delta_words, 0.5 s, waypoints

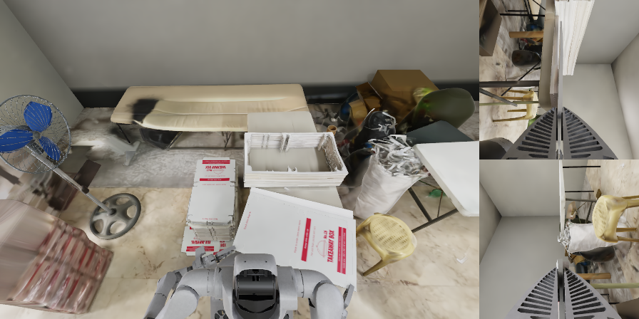R 527 1244 148, 64 0 77, 0 100 0, 7. L -76 1244 344, 89 0 46, 0 -100 0, 7. Camera 1262, -2 78 63, 100 3 0

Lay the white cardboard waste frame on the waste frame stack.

R left 1 up 9 near 1 tipaway 1 ccw 13 close 7 L left 29 up 11 near 145 tipaway 1 ccw 13 close 7
